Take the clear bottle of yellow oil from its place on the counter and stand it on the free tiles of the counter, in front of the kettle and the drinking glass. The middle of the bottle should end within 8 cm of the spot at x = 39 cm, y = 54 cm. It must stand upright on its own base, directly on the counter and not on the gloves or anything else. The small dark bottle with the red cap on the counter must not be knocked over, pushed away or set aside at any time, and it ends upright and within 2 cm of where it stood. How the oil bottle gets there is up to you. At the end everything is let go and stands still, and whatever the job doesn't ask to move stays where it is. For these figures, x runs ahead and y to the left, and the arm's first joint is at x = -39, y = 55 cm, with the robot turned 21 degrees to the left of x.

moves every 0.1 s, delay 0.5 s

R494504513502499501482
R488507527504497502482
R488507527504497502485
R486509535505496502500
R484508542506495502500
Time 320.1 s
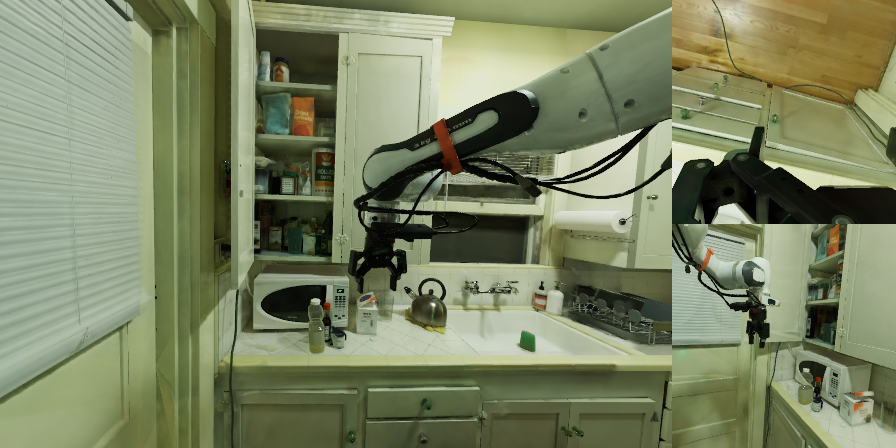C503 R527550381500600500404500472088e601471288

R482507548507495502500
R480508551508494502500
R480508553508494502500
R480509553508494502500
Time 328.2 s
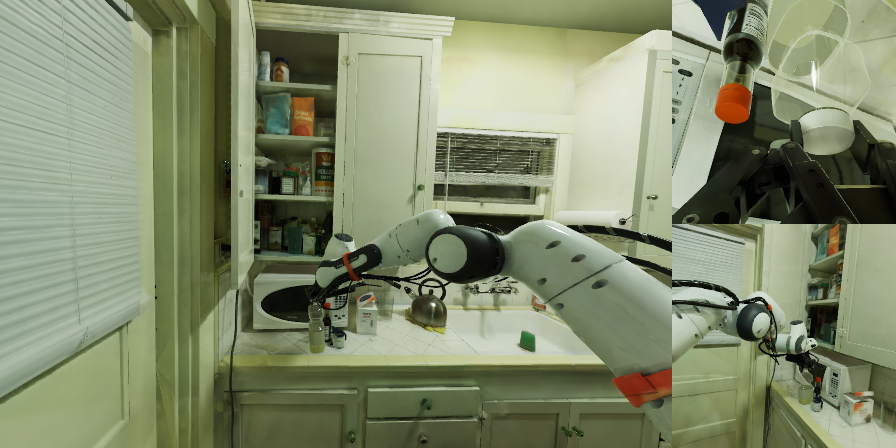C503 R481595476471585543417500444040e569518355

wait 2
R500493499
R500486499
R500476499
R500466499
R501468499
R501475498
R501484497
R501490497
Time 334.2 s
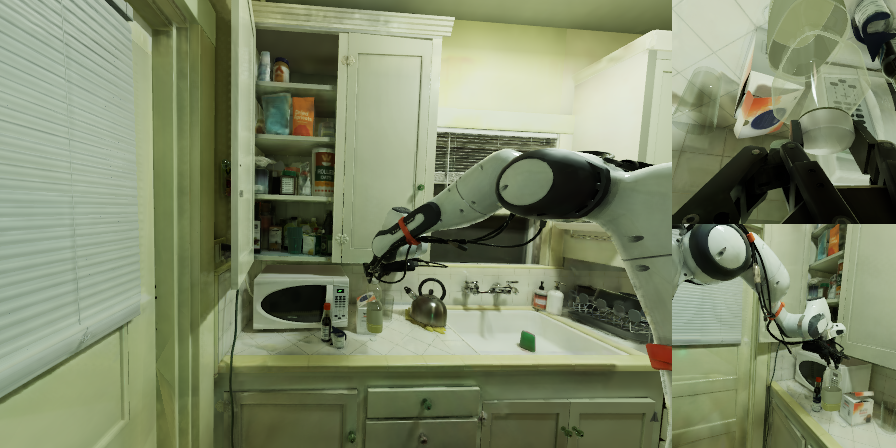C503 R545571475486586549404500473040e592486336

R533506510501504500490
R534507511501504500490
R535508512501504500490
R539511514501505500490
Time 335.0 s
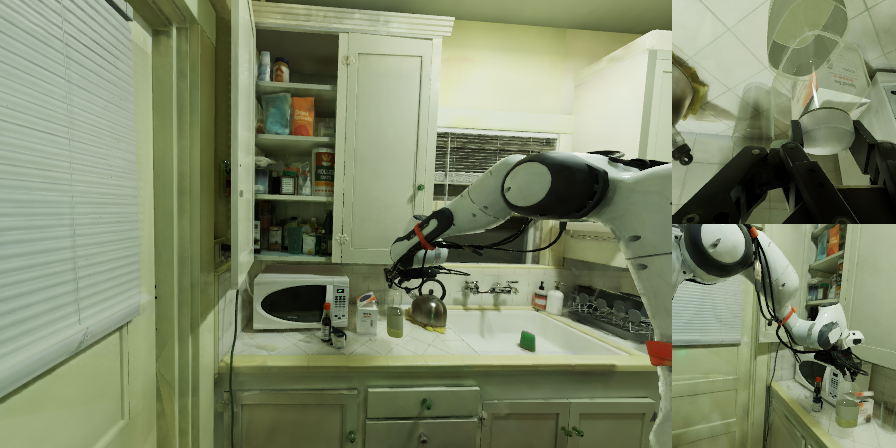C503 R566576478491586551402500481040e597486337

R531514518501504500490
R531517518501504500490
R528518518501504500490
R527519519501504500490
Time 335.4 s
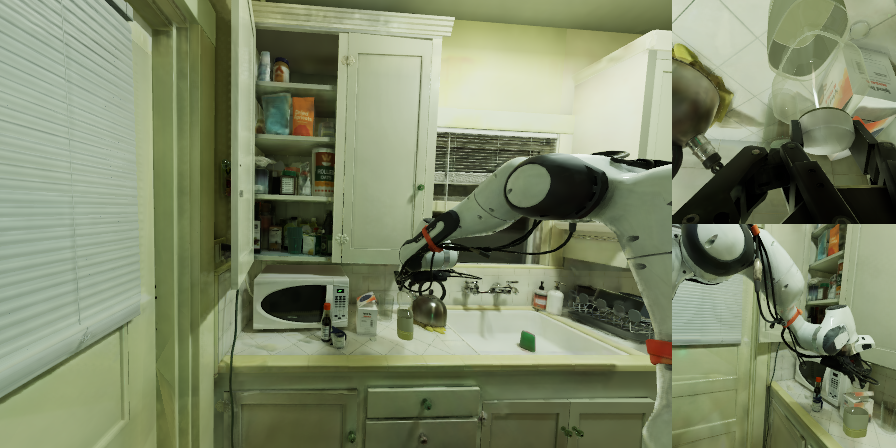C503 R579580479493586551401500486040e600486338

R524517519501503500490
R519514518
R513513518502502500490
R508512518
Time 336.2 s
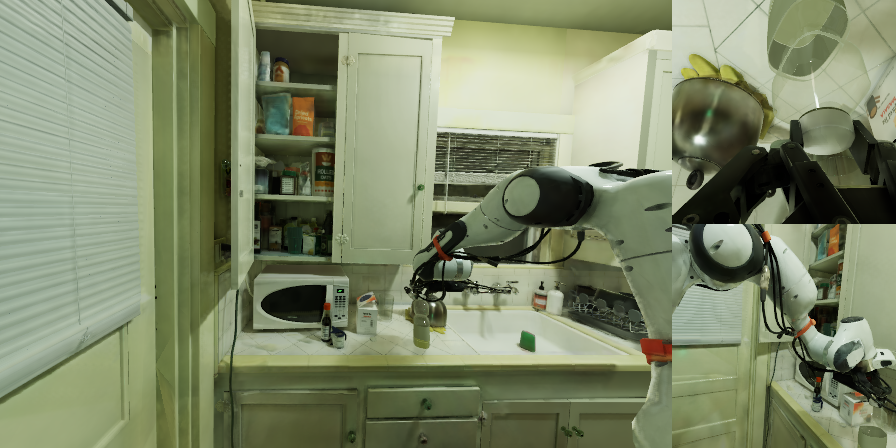C503 R597589482497586551400500494040e604489343

R504509517501502500490
R504507517
R502505517
R500502517
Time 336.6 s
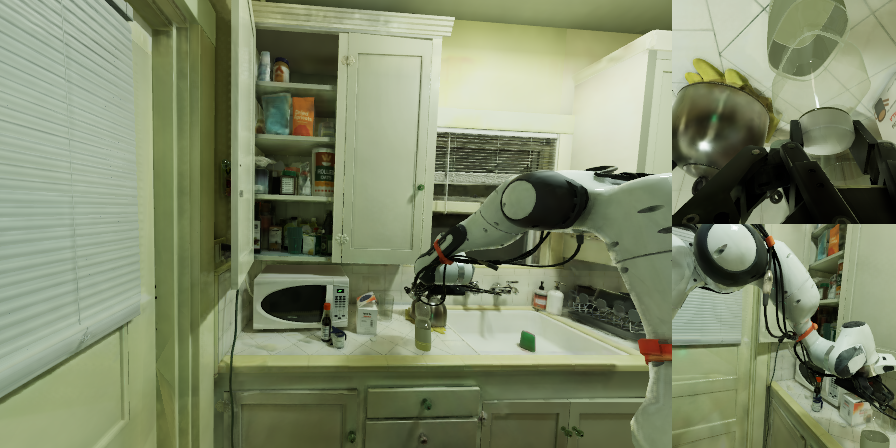C503 R599592482498586551400500495040e604491344

R499501517
R499501517
R499501517
R499501515
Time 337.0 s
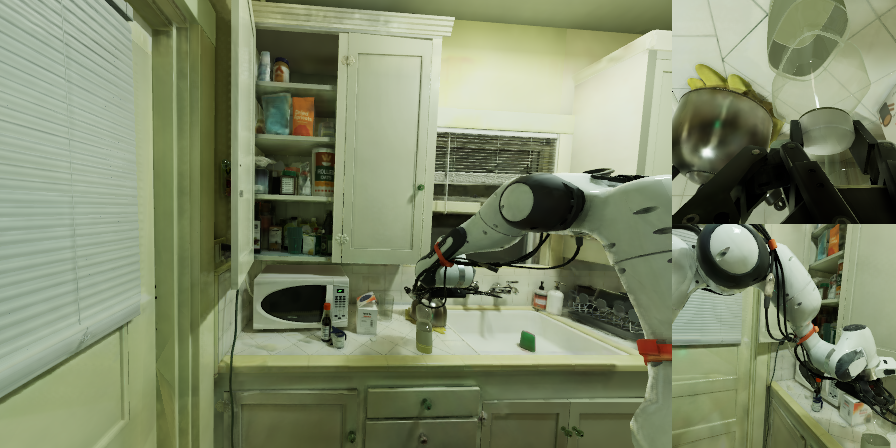C503 R600595482498586551400500496040e604492345

R499501512
R499501508
R499500503
hold
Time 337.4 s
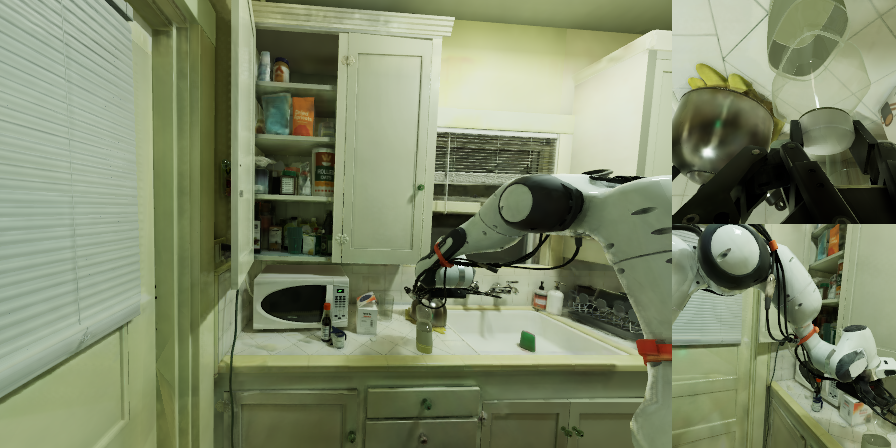C503 R600595483498586551400500496040e604492346

R500500497
R500500497
R500500497
R500501497
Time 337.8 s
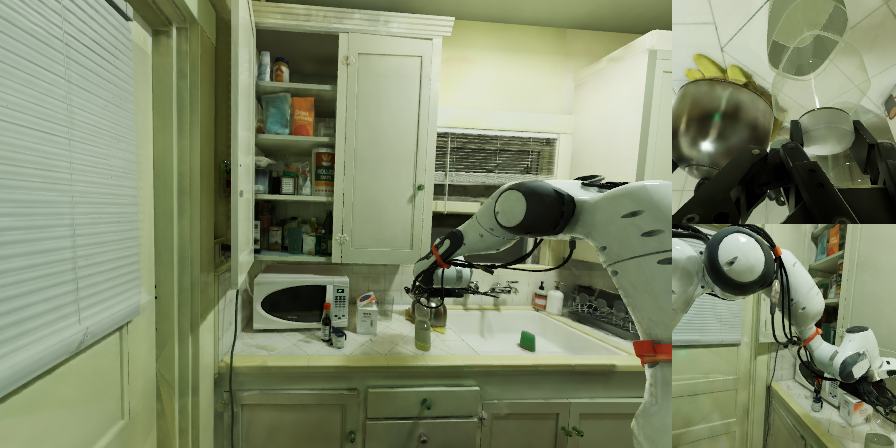C503 R600595487498585552400500497040e604494348

R500500497
R500500497
R500500497
R500500497
R500500497
R501500497
R501500497500500499531
R501500497500500499531
R501500497500500499531
R500499498500500500523
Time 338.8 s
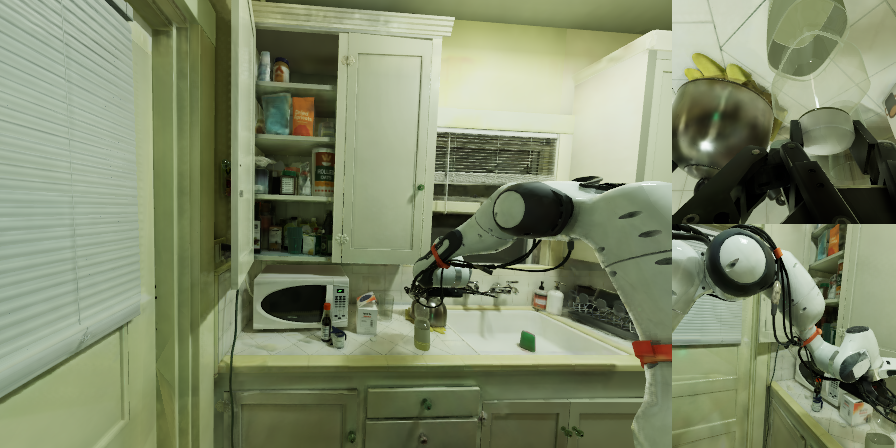C503 R600595487498585552400500497040e604494348

R500498499501499500513
R500498499
R500498499
R500498499
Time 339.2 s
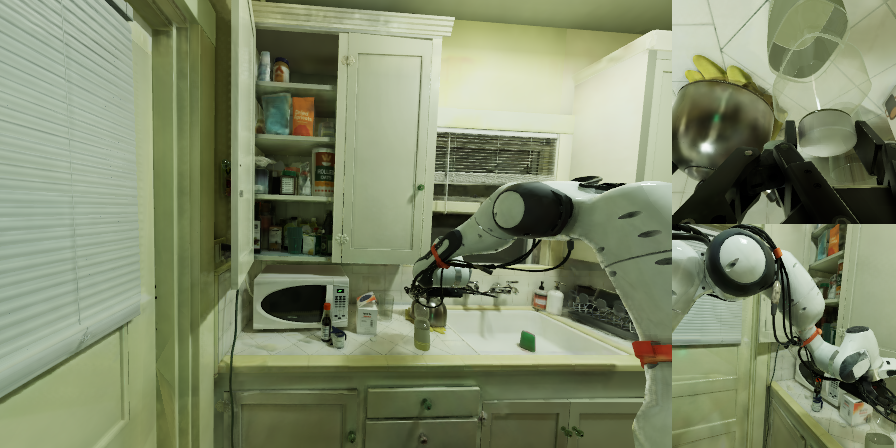C503 R600595487499586551400500497057e604494348

R500498500
R500498500
hold
hold
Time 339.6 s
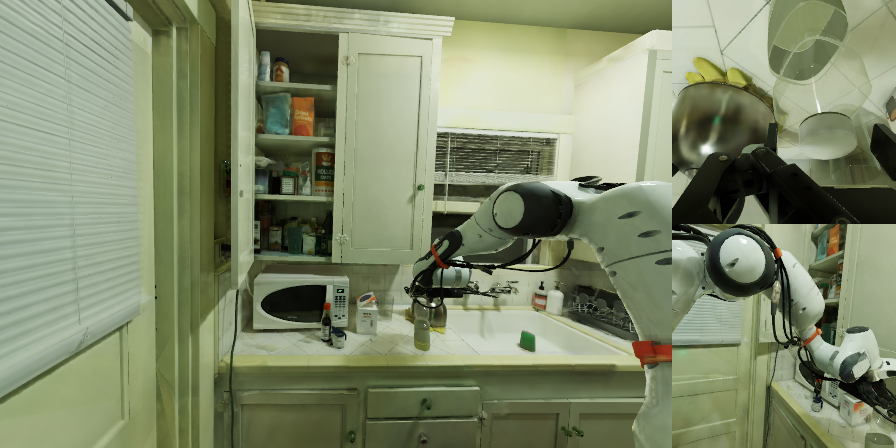C503 R600595487499586551400500497070e603494348

hold
R500481492
R501462483
R501444474
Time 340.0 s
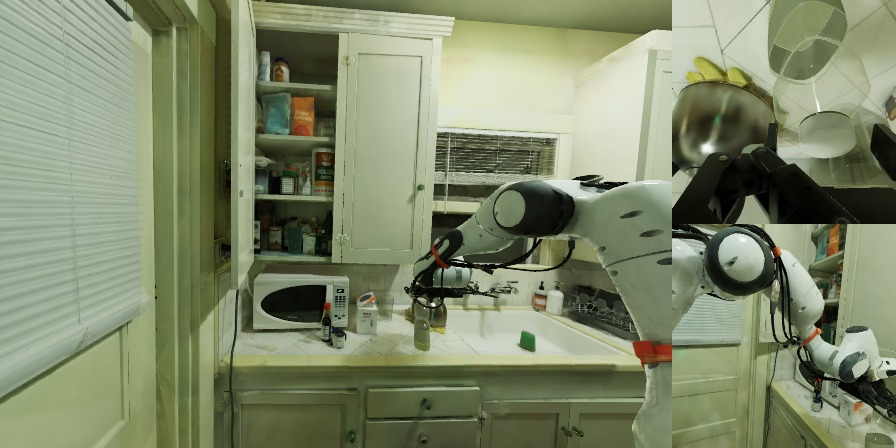C503 R600595486499586552400500497070e604494348

R501435466
R501452470
R500473476497500500500
R500493485497500500500
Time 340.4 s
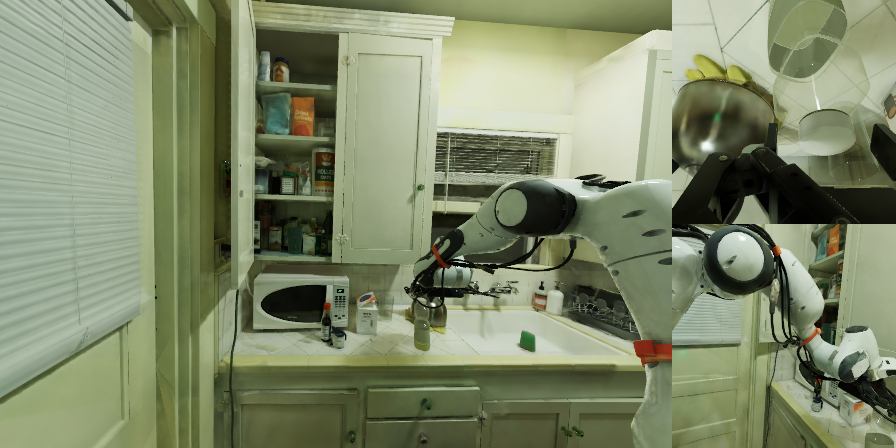C503 R600593486498585553400500497070e604493346

R500505492497500500500
R501508497497501500500
R501506500
R501503502
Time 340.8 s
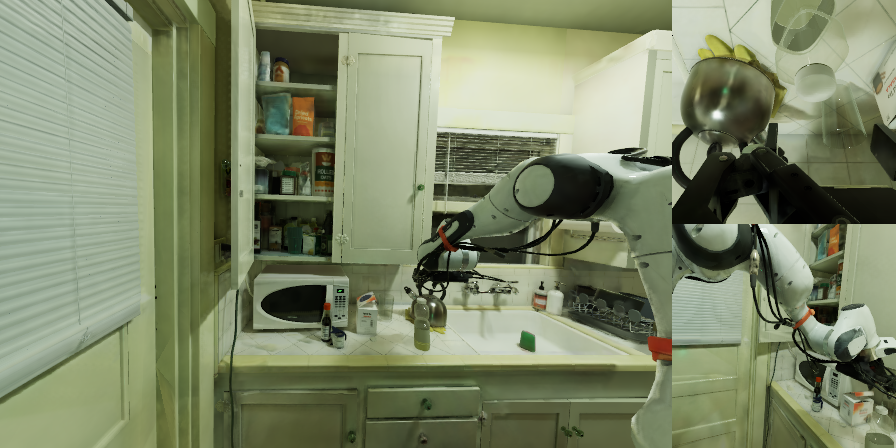C503 R600574479498584554400500497070e604485336

R501501503
R501500504
R501499505
R501499505
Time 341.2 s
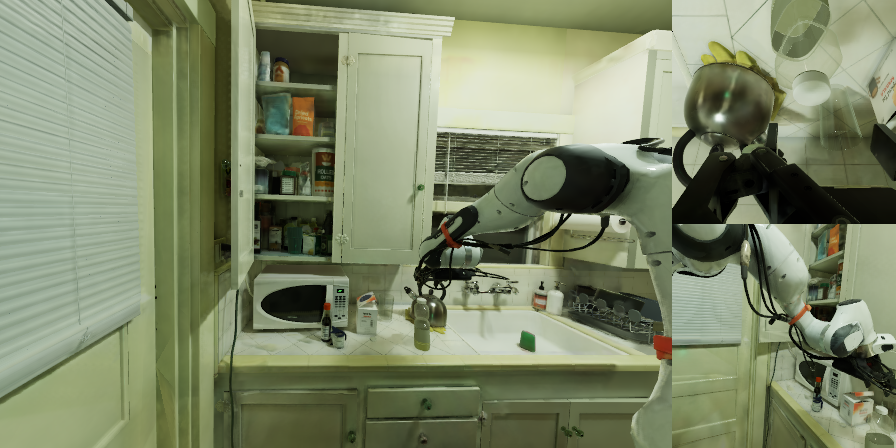C503 R600575477498585553400500496070e604483333

R500500505
R499501504
R499501503
R498501501
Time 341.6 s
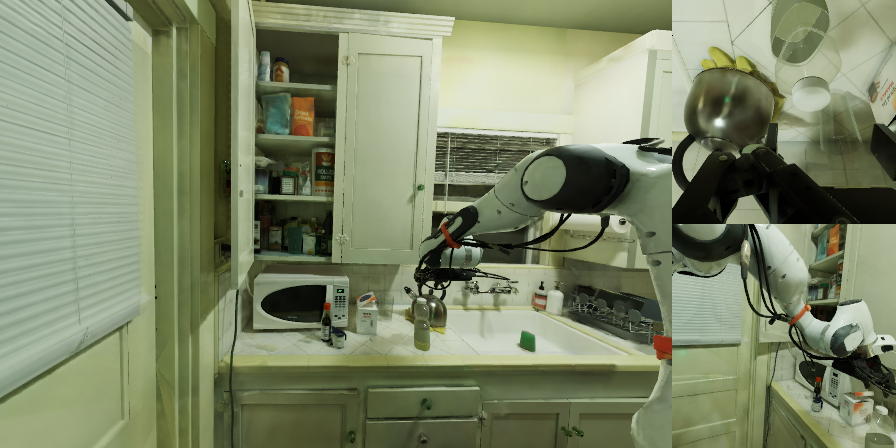C503 R600576476498586552400500496070e604483334

hold
hold
hold
hold
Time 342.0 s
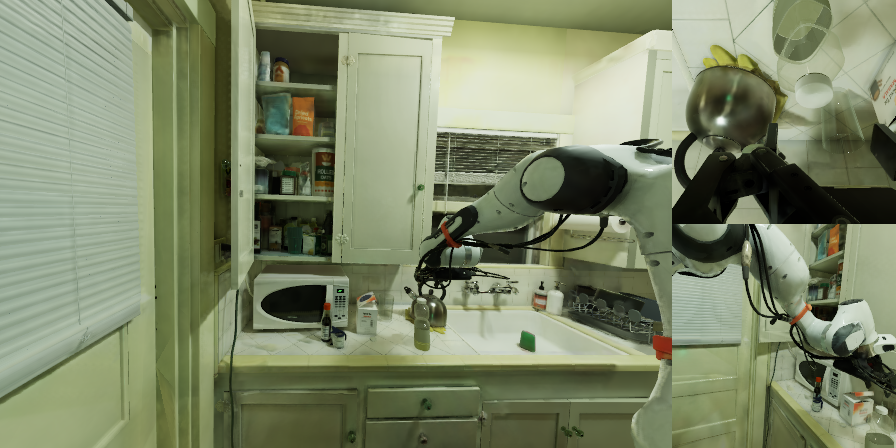C503 R600575477499586552400500497070e604483334

hold
hold
hold
hold
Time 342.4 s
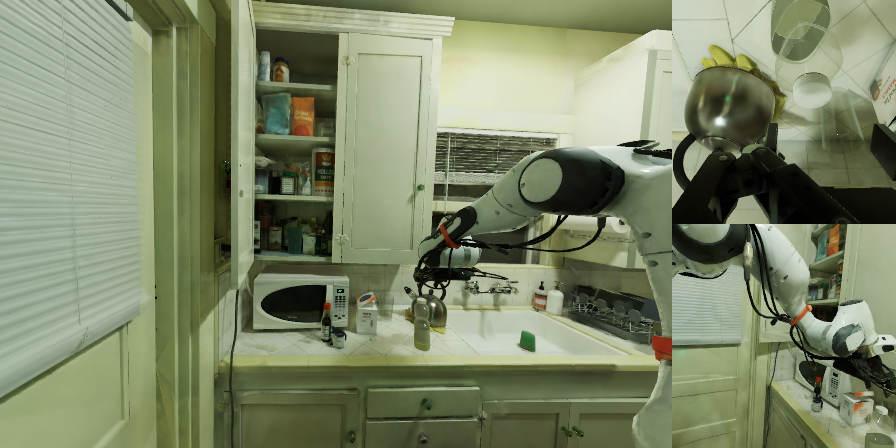C503 R600576478499586552400500497070e604483334

hold
hold
hold
hold
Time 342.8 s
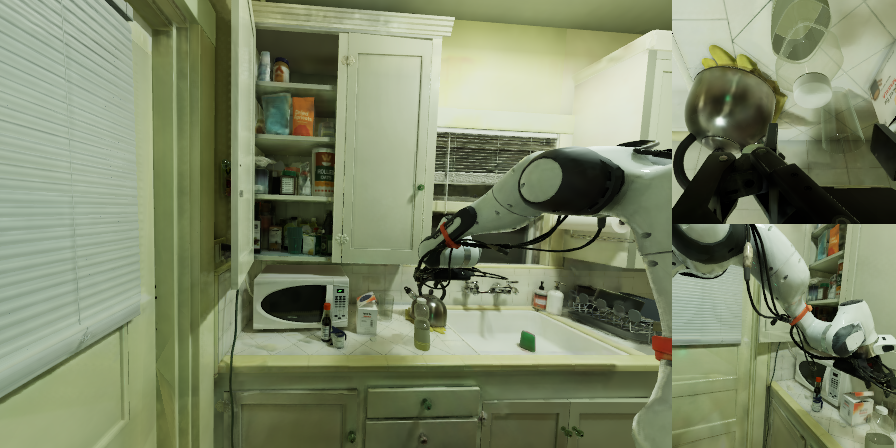C503 R600576478499586552400500497070e604483334

hold
hold
hold
hold
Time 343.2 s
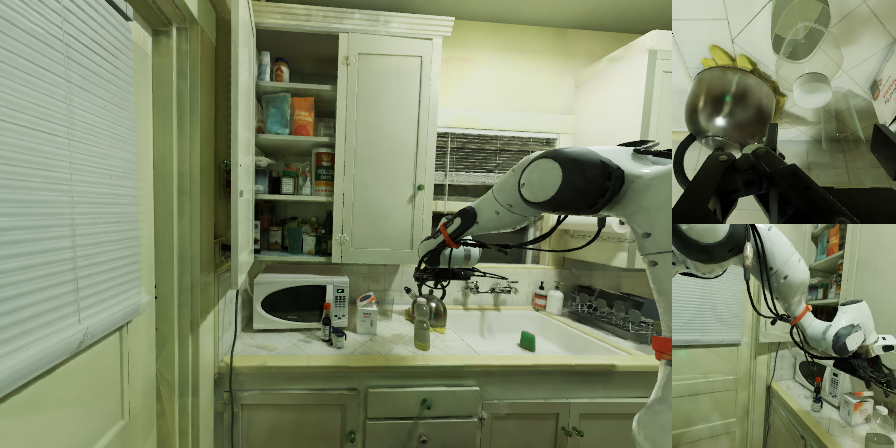C503 R600576478499586552400500497070e604483334

done
